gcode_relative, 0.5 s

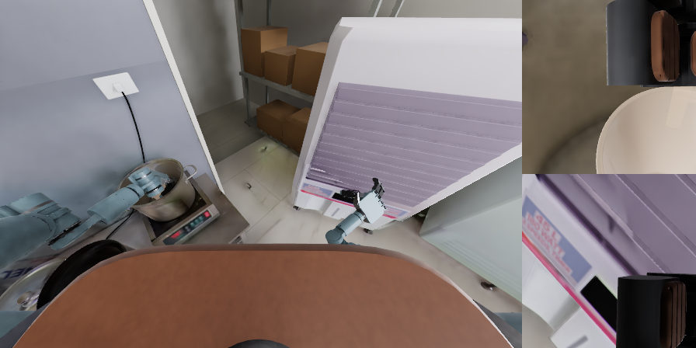R 461 -458 309, 68 20 -71, -22 97 7, 144, tips -79 -43 124, -125 -203 92, -100 -217 86, -14 -81 62, 5 -92 53. L 520 594 240, -61 37 -70, 62 77 -14, 105, tips -77 60 116, -100 177 110, -76 190 106, -12 82 61, 8 92 54. Base. Camera 63 -2 929, 64 1 -77, 0 -100 -1

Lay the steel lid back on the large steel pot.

T1 G91 G1 X0.0 Y0.0 Z0.0 A0.0 B0.0 C0.0 S144.7
T2 G91 G1 X-28.7 Y9.8 Z88.6 A-0.1 B0.1 C0.0 S109.4
T2 M100 (thumb) -0.9 -0.1 0.2
T2 M100 (index) -0.5 1.0 -0.4
M100 (base) 0.1 0.0 -0.1
